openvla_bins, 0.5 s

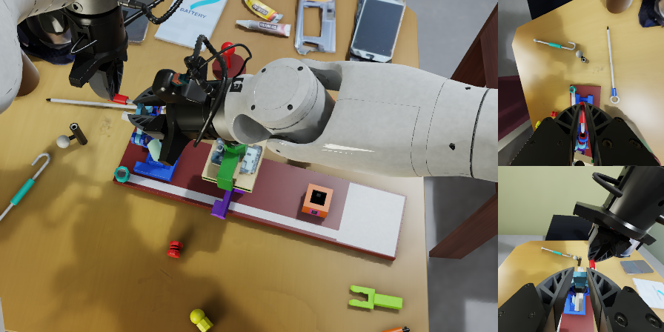R -149 -74 735, -82 -6 57, 27 -92 29, 20. L -204 -107 785, -7 61 79, 26 -75 61, 12. Camera 834, 0 -41 -91

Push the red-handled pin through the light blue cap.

129 126 132 105 121 130 0 128 128 128 128 128 128 0
